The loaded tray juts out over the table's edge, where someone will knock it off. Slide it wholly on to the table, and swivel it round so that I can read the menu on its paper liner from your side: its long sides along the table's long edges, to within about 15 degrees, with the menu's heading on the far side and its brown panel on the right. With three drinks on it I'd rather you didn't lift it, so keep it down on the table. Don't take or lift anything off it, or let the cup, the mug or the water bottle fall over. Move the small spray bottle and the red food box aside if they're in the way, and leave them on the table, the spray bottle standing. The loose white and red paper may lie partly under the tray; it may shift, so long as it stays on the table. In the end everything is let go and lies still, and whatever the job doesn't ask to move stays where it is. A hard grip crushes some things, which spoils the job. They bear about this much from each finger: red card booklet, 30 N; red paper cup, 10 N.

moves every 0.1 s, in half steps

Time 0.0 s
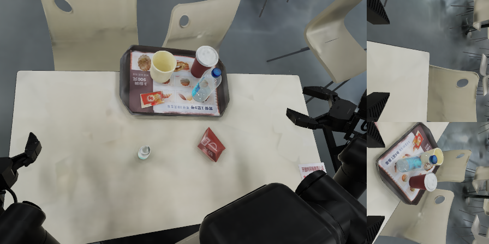C568 R626649330441559555569502572108e650661233 L423684298487558580599499517108e485678195

R494504498503494497500
R488508497507488491500
R481518493510478486500
R476524489513472483500e505484452
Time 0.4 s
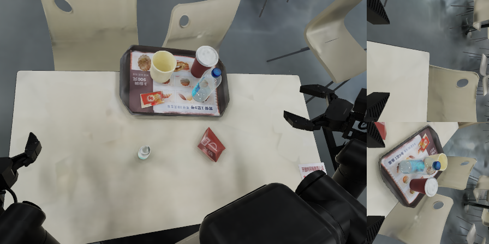C568 R623651329439560552559491580108e649661230 L423684298487558580599499517108e485678195

R468532487517464478500e514472442
R469540483518458472500
R463542484518454472500
R463542484520454472500e531462471
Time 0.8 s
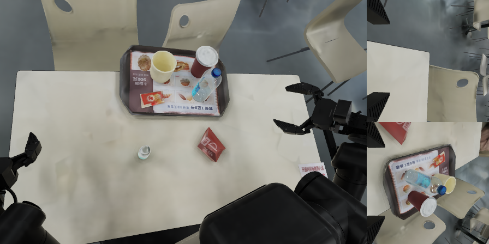C568 R615657327437565542528468590108e651656222 L423684298487558580599499517108e485678195

R462540486520454474500e542452476
R466546480518454474500
R465542484520452472500
R465540484520452474500e540468521
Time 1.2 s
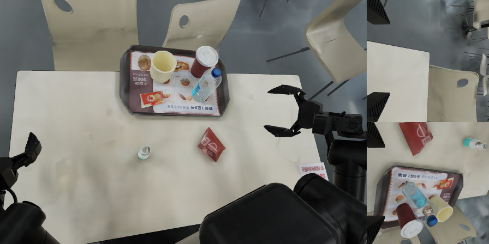C568 R608665324438571532488451586108e658650222 L423684298487558580599499517108e485678195

R464538486519452476500e544462527
R467542483518452474500
R467540483519450476500
R467536483521450477500
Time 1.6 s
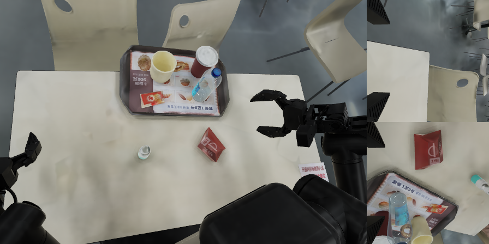C568 R602672321441578523454445570108e665645228 L423684298487558580599499517108e485678195

R469536483520452479500
R469534483520450479500e526476555
R472534482520450479500e525474559
R475534479520448479500
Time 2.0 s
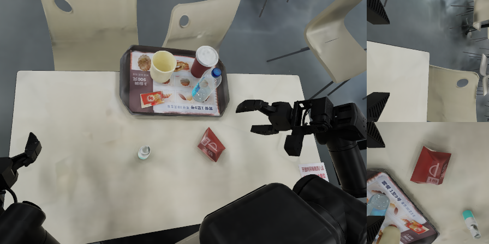C568 R595680317449585515422447534108e670640240 L423684298487558580599499517108e485678195

R475532479520448479500
R475530479520450479500
R475530477520450479500
R476530475520448479500
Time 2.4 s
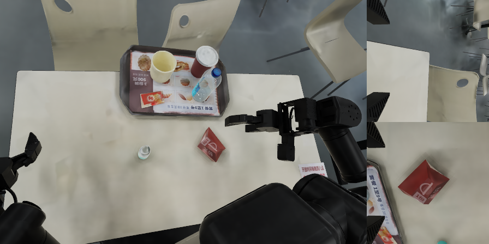C568 R591686313457590511410457500108e672637250 L423684298487558580599499517108e485678195

R478526473520448479500
R481526472520448479500
R481526470520448479500
R482524468520448479500
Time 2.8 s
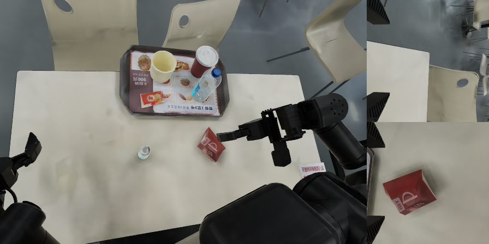C568 R588692308468594511411475461108e672634262 L423684298487558580599499517108e485678195

R486520469520452481500
R488518470517458482500
R490514475512466485500
R494510478510472486500
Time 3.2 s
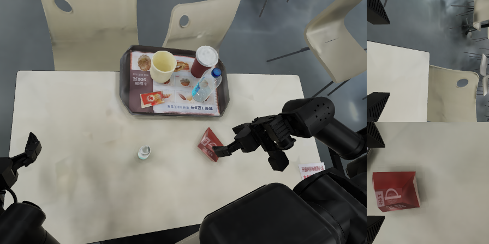C568 R585696302478596515426494432108e671629272 L423684298487558580599499517108e485678195

R496508484509480490500
R497506487507484491500
R498502493503492497500
hold
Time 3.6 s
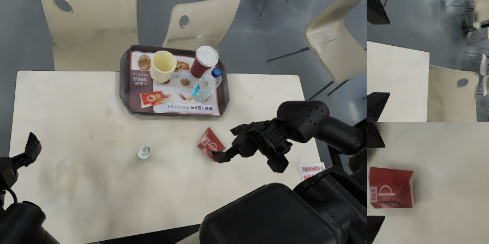C568 R585697300481597517433500426108e670626277 L423684298487558580599499517108e485678195

hold
hold
hold
R495502495
R492504492500502500500
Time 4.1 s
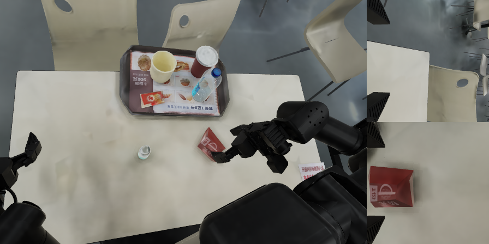C568 R584697299480597517432500426108e670626276 L423684298487558580599499517108e485678195

R488514491
R488524492
R488538497
R488548505
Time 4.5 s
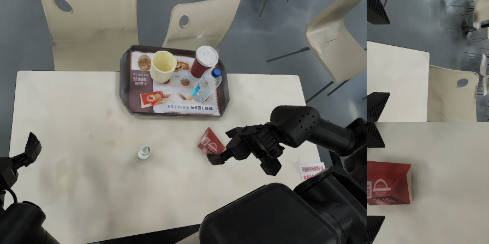C568 R582703299481596518432500427108e668629277 L423684298487558580599499517108e485678195

R490544506
R491538504
R493528502
R496520501
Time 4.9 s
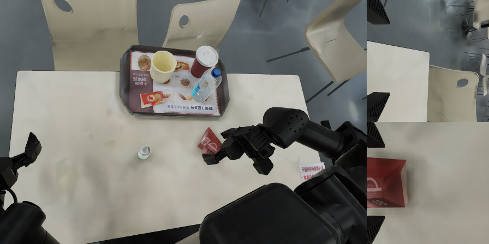C568 R581710300481596518432500427108e666635276 L423684298487558580599499517108e485678195

R498510501500502500494
R500504500500502500494
R500502500500502500488
R500500500500500500488
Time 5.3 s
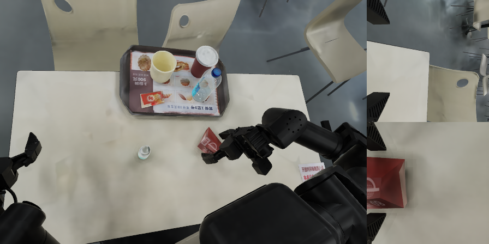C568 R581711300481597518432500427102e665636276 L423684298487558580599499517108e485678195

R500500500500500500488
R500500500500500500488
R500500500500500500488
R500500500500500500488
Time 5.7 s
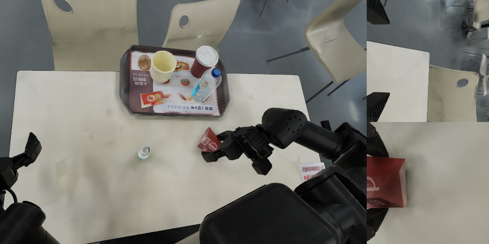C568 R581711300481597518432500427084e665636276 L423684298487558580599499517108e485678195

R500500500500500500488
R500500500500500500488
R500500500500500500488
R500500500500500500488
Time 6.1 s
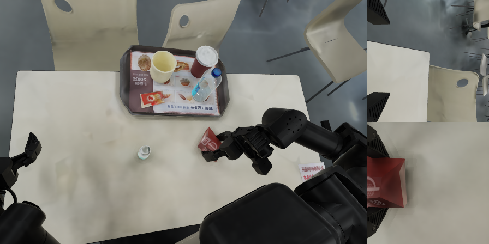C568 R581711300481596518432500427080e665636276 L423684298487558580599499517108e485678195

R500500500500500500494
R500500500500500500494
R500500500500500500494
R500500500500500500504
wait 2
R494490490
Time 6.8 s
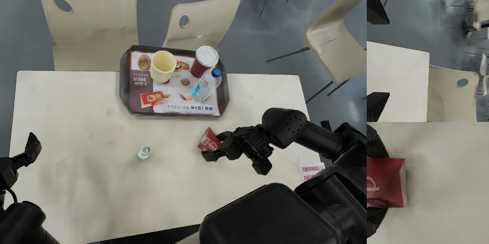C568 R581711300481596518432500427080e665636276 L423684298487558580599499517108e485678195

R491478479500496500500
R473468463500486500500
R460466456500480500500
R433468440499470502500
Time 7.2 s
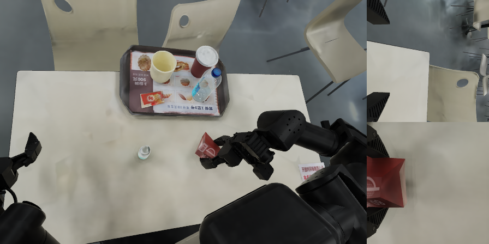C568 R576706293480597516437500422080e663636279 L423684298487558580599499517108e485678195

R415470431499460502500
R400476427499454502500
R398484433501454502500e385544570
R397492430499454502500e378530568
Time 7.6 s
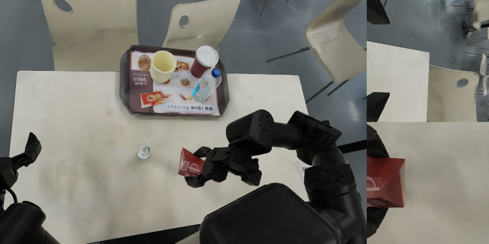C568 R558701278476597509463499407080e644648290 L423684298487558580599499517108e485678195

R401496438502456501500
R399502437501456502500
R399506437500456500500e358500542
R399512443502458501500e356488535
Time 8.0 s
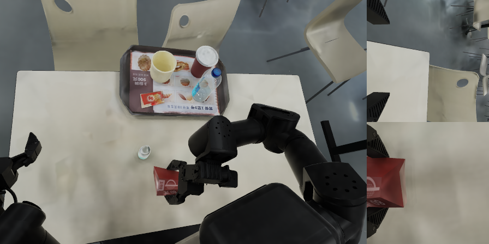C568 R538702265474597500493499400080e616652300 L423684298487558580599499517108e485678195

R400516448502460501500
R411520455502468499500
R419524463502474501500
R435526472500482500500e422482495
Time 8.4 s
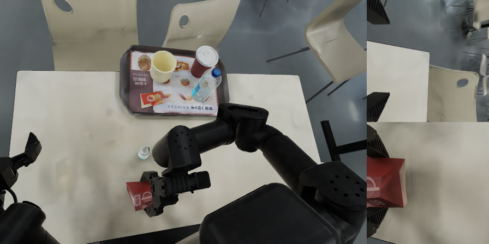C568 R518707254474596494519499402080e590651299 L423684298487558580599499517108e485678195

R448524479500490500500e440478500
R462518496504494501500
R474518495
R487512496501498498529
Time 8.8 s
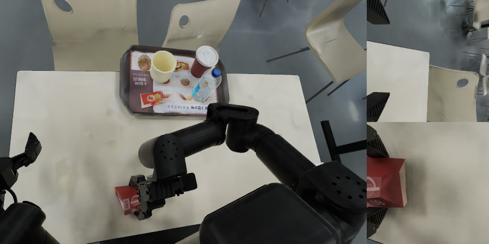C568 R511711252474597494523500403082e582649298 L423684298487558580599499517108e485678195

R497502497498500499529e492488508
R500500500500500500523e499486512
R500500506502500501510
hold
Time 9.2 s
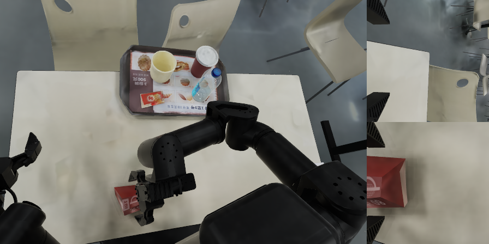C568 R510711252474597494523500403108e581648299 L423684298487558580599499517108e485678195

hold
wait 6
R504484501
R508468502
R515446506502500499460e496440545
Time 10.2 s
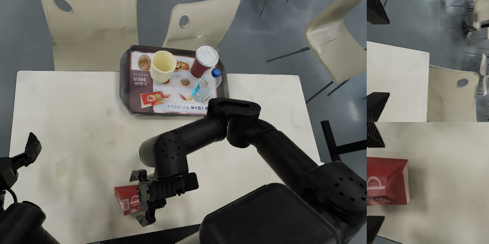C568 R511706252475597493522499403106e582644302 L423684298487558580599499517108e485678195

R521430506502500499460e498422553
R540418521506498500460
R561414527507500498460
R577444552510504492460
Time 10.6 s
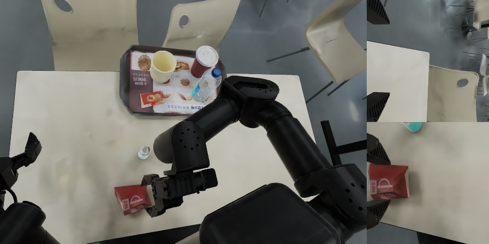C568 R519691254476597495522500402062e584631311 L423684298487558580599499517108e485678195

R585476575516508488465e562418546
R578500594518510486478e562422538
R563508609520508489490
R554516612520508489500
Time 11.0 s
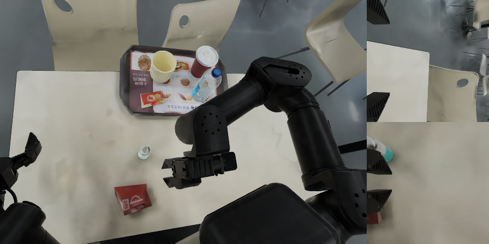C568 R536689274485598509516511402027e598617319 L423684298487558580599499517108e485678195

R550522613520510489500
R555522610520510489500e545464508
R562522608520510489500e548464507
R563518609524510490500
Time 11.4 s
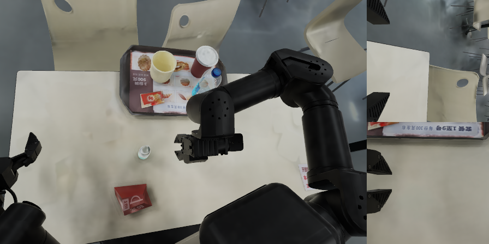C568 R547694297493597524511525404026e608611320 L423684298487558580599499517108e485678195

R566518605522510489500
R560516591519510493500
R554512583516510494500
R545510564512506493500e527476499
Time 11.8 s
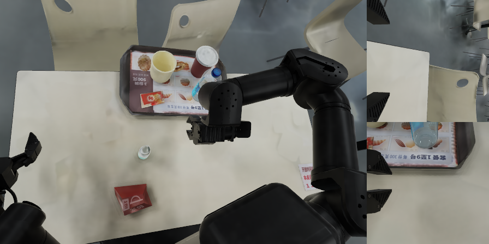C568 R558696316499593537507537407026e617610320 L423684298487558580599499517108e485678195

R539508554512506495500e519472499
R527500545511504497500
R523500531505504497500
R512502516
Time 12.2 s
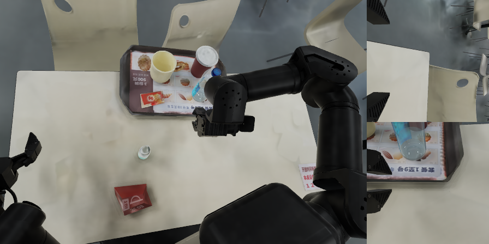C568 R563697323502591542505542409026e620607320 L423684298487558580599499517108e485678195

R505502505
hold
hold
R501512504
R504522509
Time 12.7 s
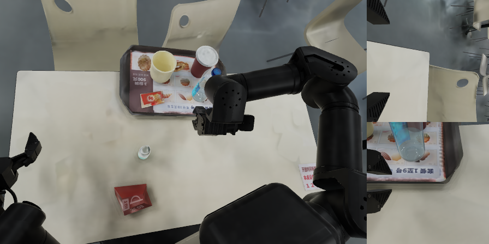C568 R563698324502590543505542410026e620608319 L423684298487558580599499517108e485678195

R505534512
R504542516
R505538514e496508501
R503532511e493498502
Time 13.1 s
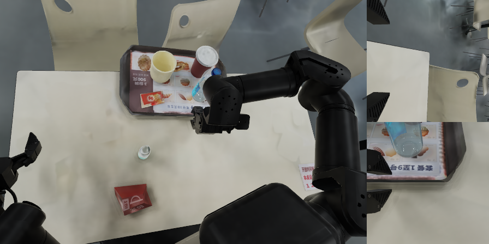C568 R564706328502591542504542409026e620611319 L423684298487558580599499517108e485678195

R501522511
R502516507
R502510501500500500474
R501504498500500500474
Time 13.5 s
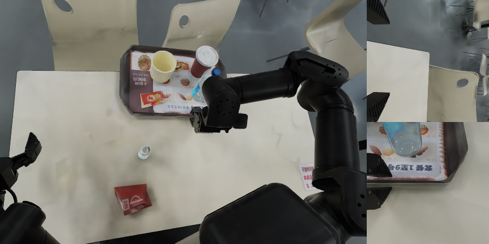C568 R564708329503590543505543410010e620612319 L423684298487558580599499517108e485678195

R501502498500500500484e495492503
Re495492503
hold
hold
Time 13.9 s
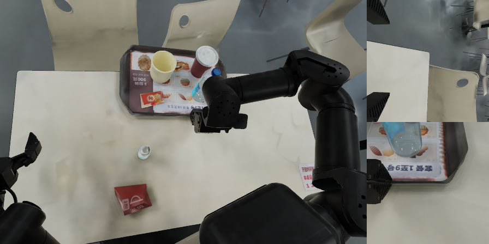C568 R564708329502590543504543410003e619611319 L423684298487558580599499517108e485678195

hold
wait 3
R510498492
R520496487
R537494479500502500498
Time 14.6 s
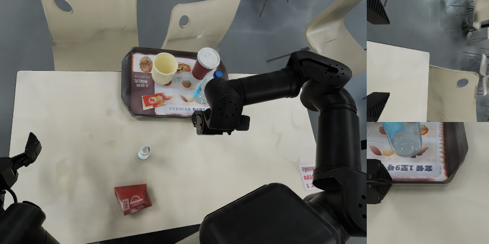C568 R567708327502591542505542409003e622610319 L423684298487558580599499517108e485678195

R545492479
R556494470501506498498e547486488
R564496462500508500498e554490484
R575498446500510500498
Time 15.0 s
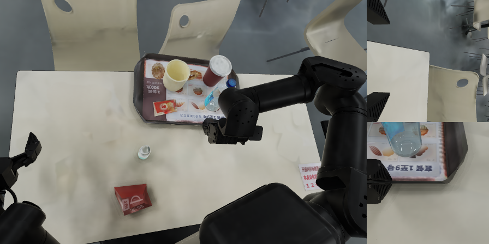C568 R576707320504591542502542409003e630609316 L423684298487558580599499517108e485678195

R580498435502514501498
R565500422500520500498
R549500418498528499498
R521500425498534499498
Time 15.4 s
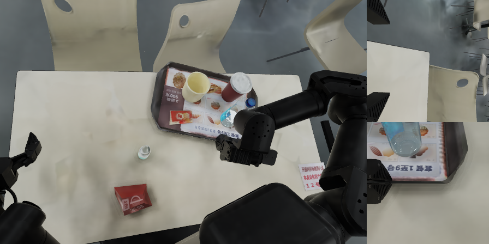C568 R590707303512591541484542411003e641612311 L423684298487558580599499517108e485678195

R500500434501538498498
R473500447502538501498
R458500455500540500498
R446498471500542500498e428504528
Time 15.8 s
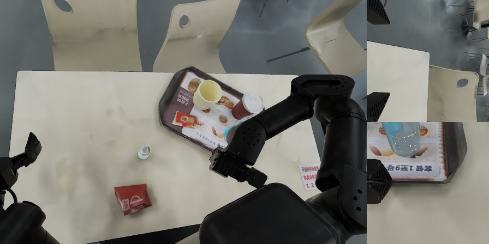C568 R586707293523591535462542418003e635617313 L423684298487558580599499517108e485678195

R440498485502542501498e424496529
R437496503504542501498
R435496509504542501498
R434496515504542501498
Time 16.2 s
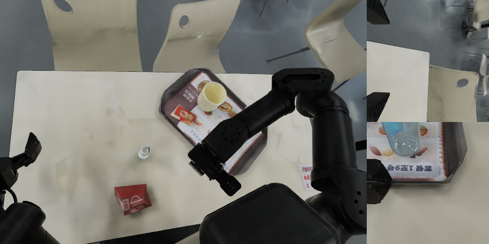C568 R572708290534591525435542436003e619618318 L423684298487558580599499517108e485678195

R435496519502544501498e438484514
R438496529502544501498e442472513
R441494542504544499498
R448496546504544499498
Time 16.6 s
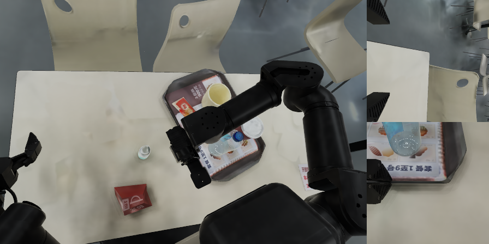C568 R561708295541590513419543460003e609616319 L423684298487558580599499517108e485678195

R448496546504544501498
R454496547501546502498e472476505
R458496553501546502498e471470507
R469496566506544500498
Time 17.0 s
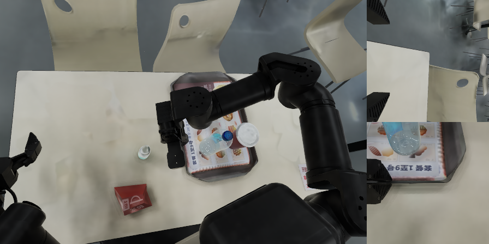C568 R552707302542591500410542485003e605614320 L423684298487558580599499517108e485678195

R476496566504546499498
R478496565502546501498
R484496566502546501498e493482502
R494498569502546501498e497478503
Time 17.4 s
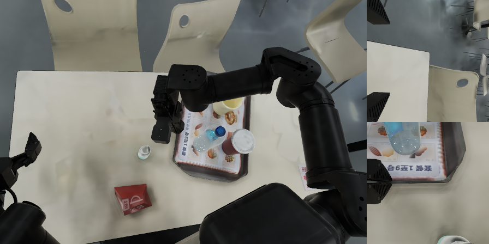C568 R548707313541590486411543514003e603613320 L423684298487558580599499517108e485678195

R504496576504544499498
R515498575504546499498
R517498573502548501498
R526498571502548501498
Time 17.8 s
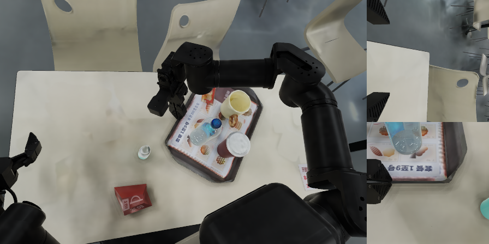C568 R551707328534590474422542546003e606612320 L423684298487558580599499517108e485678195

R532498571502546499498e518492501
R542498572501546498498e522490502
R550498574502546499498
R561498571502548499498
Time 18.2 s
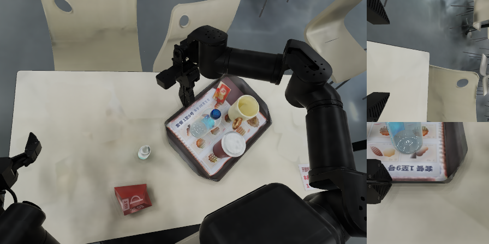C568 R559707341524590464441543568003e610611320 L423684298487558580599499517108e485678195

R561498565502548501498
R570498563502546501498
R575498560501546498498
R573498551501542498498
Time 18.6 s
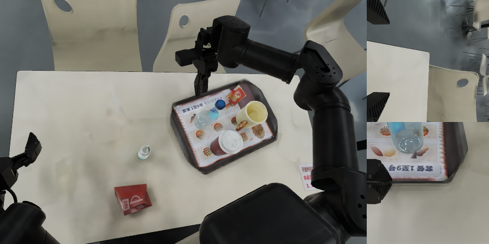C568 R570707351513590459463543582003e617612319 L423684298487558580599499517108e485678195

R569498544502538501498
R559498535502532501498
R555498527501526498498
R538498519500518500498
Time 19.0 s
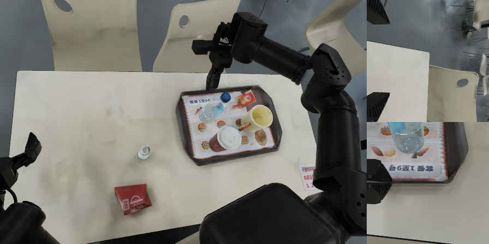C568 R582707358503590457482542589003e623612318 L423684298487558580599499517108e485678195

R533498515500514500498
R518496509500508500498
R509498505
R503498503
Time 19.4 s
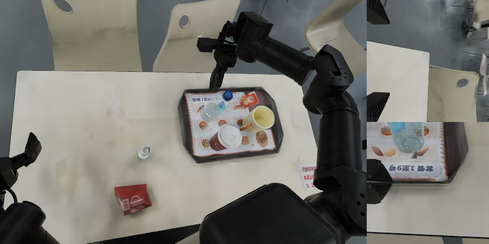C568 R585707359501590457487542590003e624612318 L423684298487558580599499517108e485678195

R503496503
R503496503
R503498503
R503498503
R501498502
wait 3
R500500500500500500514
